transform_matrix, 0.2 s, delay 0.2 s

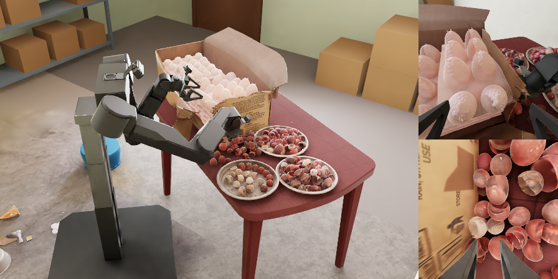R 490 139 66, -1 39 -92, 35 -86 -37, 27. L 360 240 264, 93 1 -37, 0 -100 -1, 99. Camera 172 -1542 1217, 11 82 -56, 99 -13 0
right matrix: 0.935 0.354 -0.005 0.490 0.328 -0.861 0.389 0.139 0.133 -0.366 -0.921 0.066; gripper: 0.027
left matrix: 0.373 0.005 0.928 0.360 -0.006 -1.000 0.007 0.240 0.928 -0.008 -0.373 0.264; gripper: 0.099

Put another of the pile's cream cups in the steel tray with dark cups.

right matrix: 0.933 0.361 -0.004 0.490 0.333 -0.857 0.394 0.148 0.138 -0.369 -0.919 0.071
